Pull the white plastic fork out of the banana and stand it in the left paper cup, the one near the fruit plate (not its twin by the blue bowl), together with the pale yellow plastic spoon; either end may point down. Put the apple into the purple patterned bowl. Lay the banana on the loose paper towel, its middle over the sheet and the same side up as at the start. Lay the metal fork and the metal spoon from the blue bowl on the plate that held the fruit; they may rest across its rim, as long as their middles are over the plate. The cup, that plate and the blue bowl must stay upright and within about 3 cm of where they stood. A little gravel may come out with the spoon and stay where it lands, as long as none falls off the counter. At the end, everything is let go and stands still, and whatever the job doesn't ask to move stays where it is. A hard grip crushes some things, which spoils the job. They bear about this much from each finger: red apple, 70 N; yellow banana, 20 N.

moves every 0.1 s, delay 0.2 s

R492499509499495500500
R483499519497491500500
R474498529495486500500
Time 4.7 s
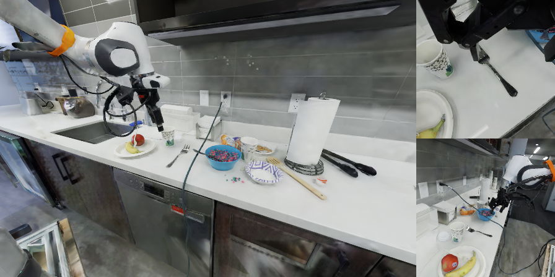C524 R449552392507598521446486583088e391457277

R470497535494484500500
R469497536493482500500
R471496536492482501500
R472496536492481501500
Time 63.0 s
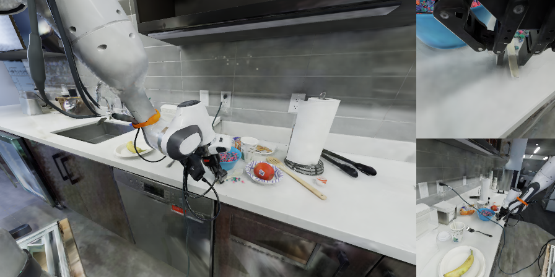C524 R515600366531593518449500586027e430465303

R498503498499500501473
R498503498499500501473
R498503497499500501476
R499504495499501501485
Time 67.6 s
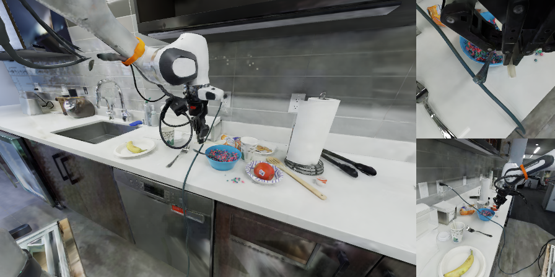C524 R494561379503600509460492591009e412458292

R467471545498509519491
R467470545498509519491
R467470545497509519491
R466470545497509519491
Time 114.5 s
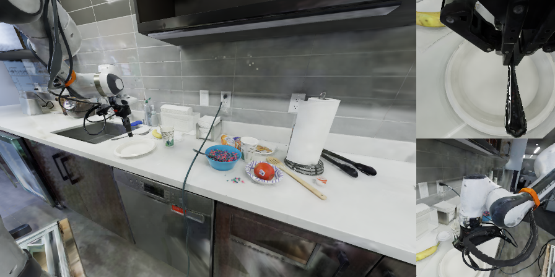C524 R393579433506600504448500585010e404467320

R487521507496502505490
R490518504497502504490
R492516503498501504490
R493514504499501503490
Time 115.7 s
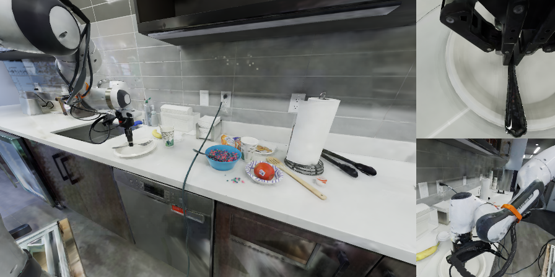C524 R389595436499600498451502587010e407475332

R497502504
R497500504
R498500504
R498500504
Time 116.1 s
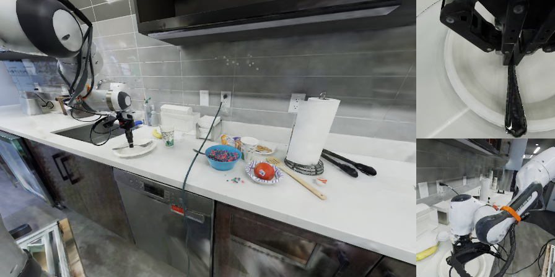C524 R389596436499600497451502587010e407476333

R498500503
R498500503
R499500502
hold
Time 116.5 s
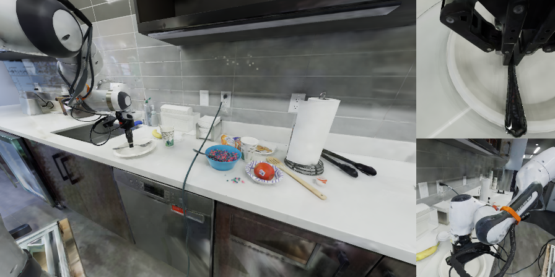C524 R388596437499600498451501587010e407476333

hold
hold
hold
hold
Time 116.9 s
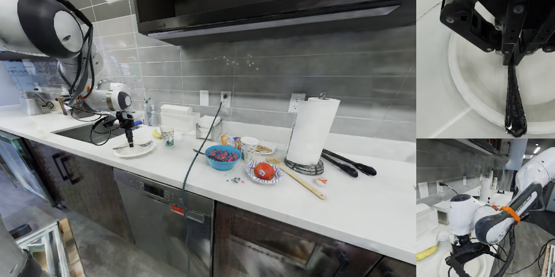C524 R388596437499600498451501587010e407476333

R499500499500500500522
R499500499500500500522
R499500499500500500522
R499500499500500500513
hold
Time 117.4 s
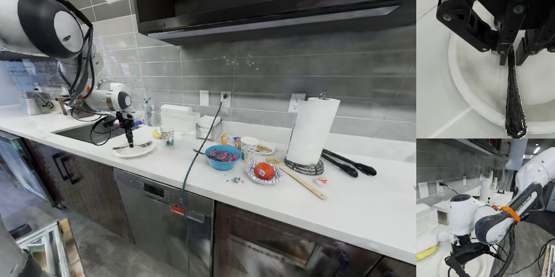C524 R388596437499600498451501587024e407476333

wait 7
R500487500
R501474500
R505462498
R510453493
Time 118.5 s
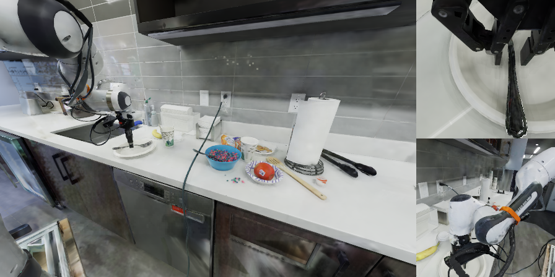C524 R388596438499600499451500587032e407475333

R521455485499501500510
R531460479499501500510
R540469473499501500507
R545478467499501499500
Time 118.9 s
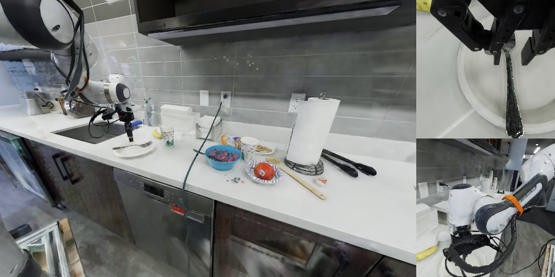C524 R390585439498600501453499589039e407472329

R546483464499501499500
R545486462499501499500
R544486463499501499500
R544486464500501499500
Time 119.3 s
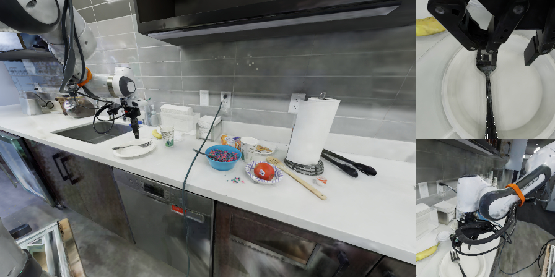C524 R403579434499600501457498590042e408468322

R543485465501501499500
R542485465501501499500
R542485466502501499500
R542485467502501499500
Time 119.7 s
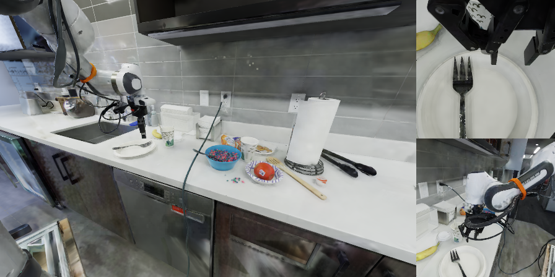C524 R416576426499600501461499592042e409464315

R542485468502501500500
R541486468502501500500
R541486469502501499500
R540486469502501499500
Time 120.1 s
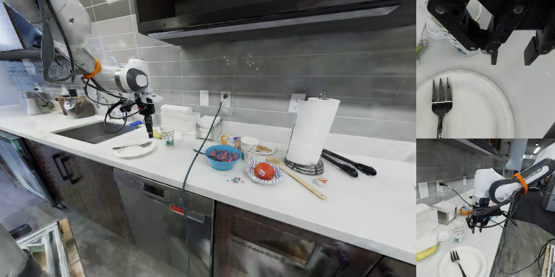C524 R429572419500600502465498594042e409462308

R539486469502501499500
R539486469502501499500
R540486469502501499500
R540487470502501499500
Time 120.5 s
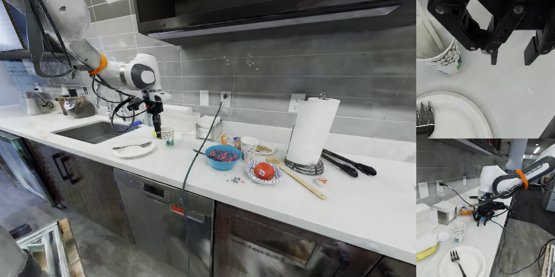C524 R442569413501600504469496595042e409460303

R539487470502501499500
R539488470502501500500
R538488470501501500500
R539488470501501500500
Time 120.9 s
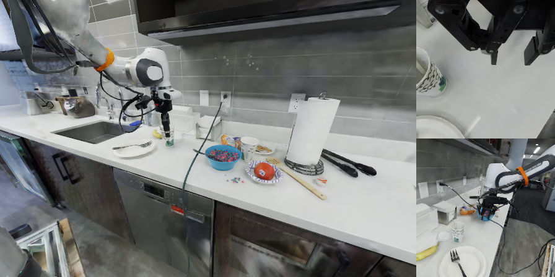C524 R455565406502600506473495596042e409459299

R538489471501501499500
R538490470501501500500
R537491471501501500500
R538491471501501500500
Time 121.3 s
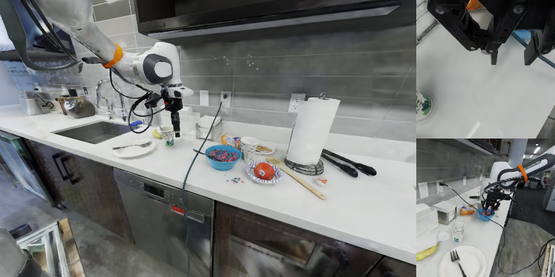C524 R468562399503600508477493597042e409458296

R538494472
R539496474501501500500
R535507479
R532517485
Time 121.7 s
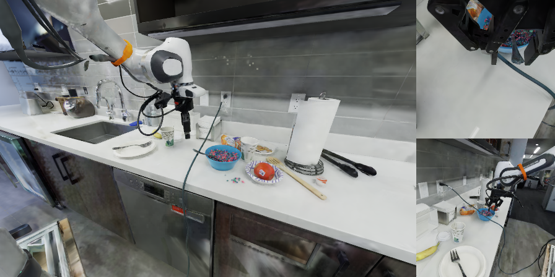C524 R481561392504600509481492598042e411458295

R521529493
R512537499
R505534502
R501530502
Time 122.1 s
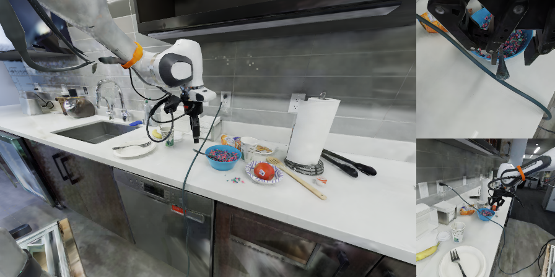C524 R490565387504599509483491598042e413459295

R500524502
R500519501
R499513501
R498512501
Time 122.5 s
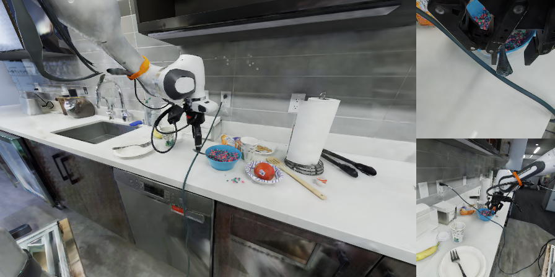C524 R491574387504600509483492598042e417460299

R498511501
R498511500
R498512500
R498513500
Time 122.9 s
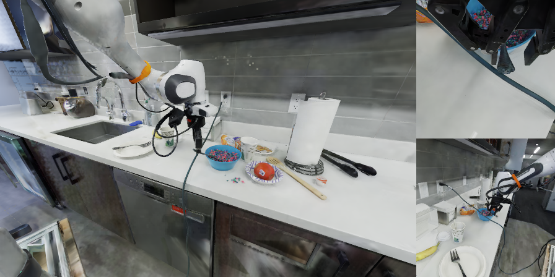C524 R491577388504600509483492598042e418461301

R498512501
R497509500
R497506500
R497503500
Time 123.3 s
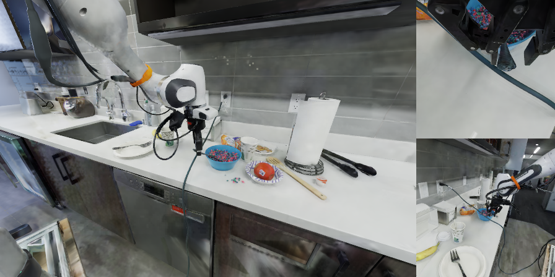C524 R491580388504600509483492598042e419461302

R497502500
R497502500
R497502499
R499502498
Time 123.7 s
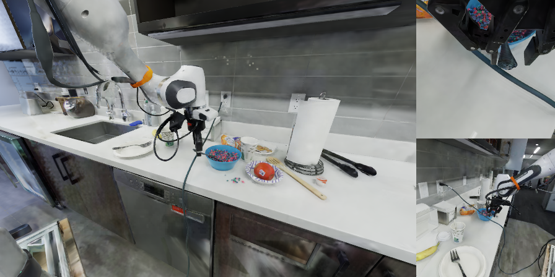C524 R491580388504600509482492598042e419462302

R500501498
hold
hold
hold
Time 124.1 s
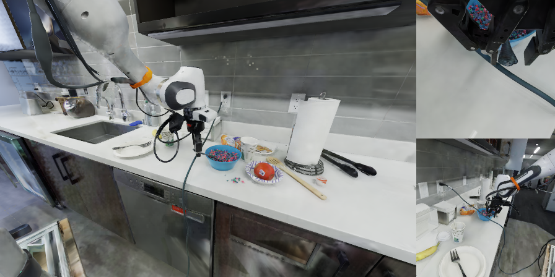C524 R491581388503600509480491598042e419462302

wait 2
R500499502500503500500
R500499503500504500500
R500499503500504500500
R500499503500504500500
R500499502500503500500
R500499502
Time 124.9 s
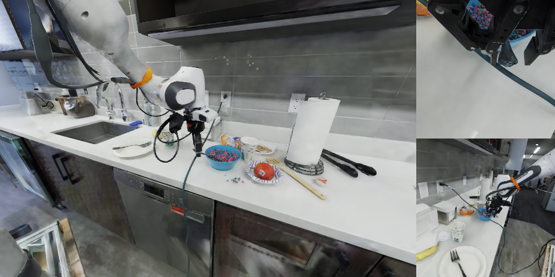C524 R491581388503599510481491598042e419462302

R500499502
R500499502
hold
hold
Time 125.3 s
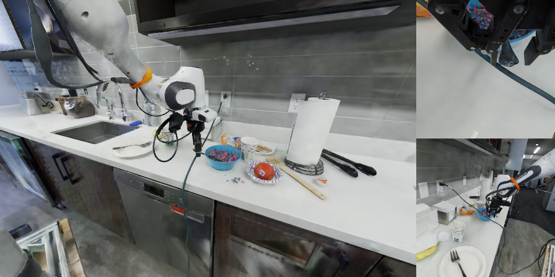C524 R491581388503599510483491598042e419462302

hold
hold
R501499501499500499460
R501500500499500499460
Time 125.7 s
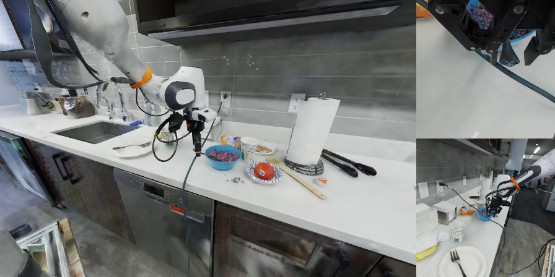C524 R491581389504599510484491598042e419462302

R501500499499500499461
R501501498499499499470
R502501498499499499476
R502501498499499500476
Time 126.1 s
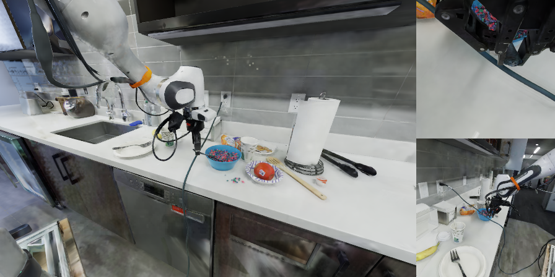C524 R490581389504599510484491598024e419462302

R501501498499500500476
hold
hold
hold
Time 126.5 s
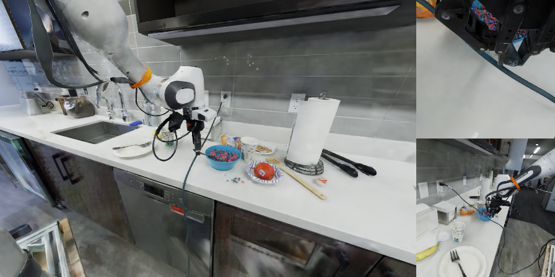C524 R491581389504599510483491598024e419462302

hold
R502492500499500506490
R504484500498500511490
R506476502498500516490
R509472504498500519490
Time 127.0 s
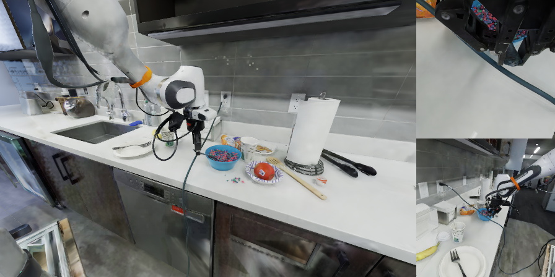C524 R491580388503600508484492598024e419462303

R511470506499499521490
R511470508499499521490
R512471509500498521490
R512471511500498521490
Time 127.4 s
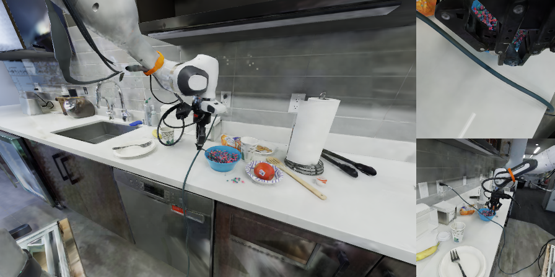C524 R492572387487599504487495599024e423463304

R511470512501498520490
R510469513501499518490
R505463512502498514490
R500457512503498511490
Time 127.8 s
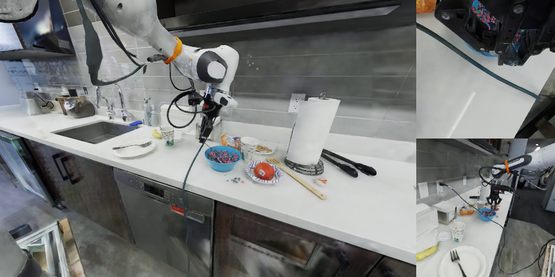C524 R495563387470595500488496599024e430467308

R487454512505498506490
R476454513506497502490
R464461513506497498490
R454466512506497496490
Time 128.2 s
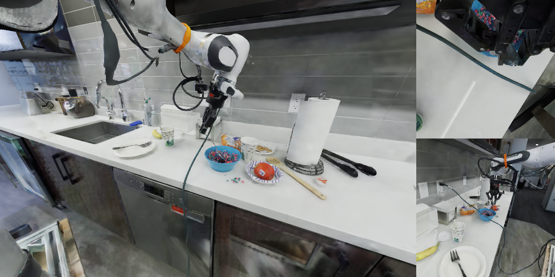C524 R496553388463593499487496599024e433469310

R447473511506497495490
R445480508506497493490
R446487506506497492490
R446492504506497491490
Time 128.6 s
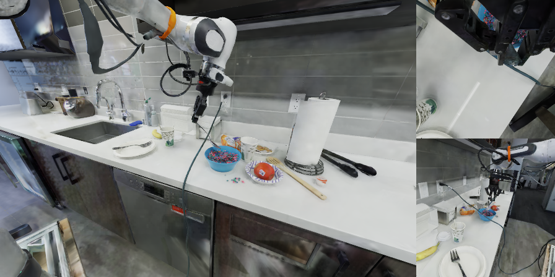C524 R485543393466594501483493598024e426465307

R447496502505497490490
R447498502505497489490
R448501501506497489490
R448502501506497489490
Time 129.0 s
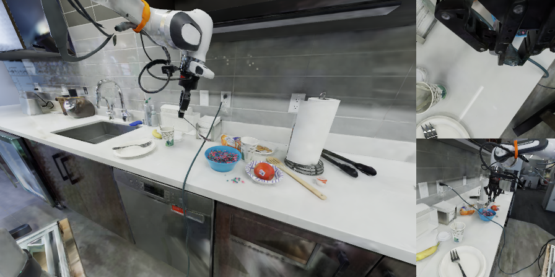C524 R471539396473596503479491597024e416461300

R449504500506497489490
R450505500506497489490
R451507500506497489490
R451508500506497489490
